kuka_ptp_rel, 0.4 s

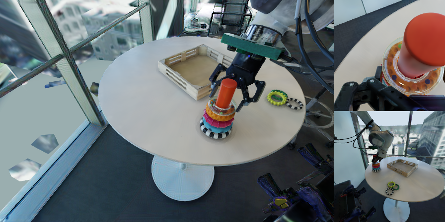R joints 8 15 -1 -127 44 125 51, 495 175 103, -16 55 -82, 96 26 -1, 88. Camera 267 492 453, 60 -32 -73, -48 -88 -2

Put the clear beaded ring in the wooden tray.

PTP_REL {A1 0.08, A2 0.14, A3 -0.16, A4 0.18, A5 0.01, A6 -0.38, A7 -0.01}
GRIP(65.6)
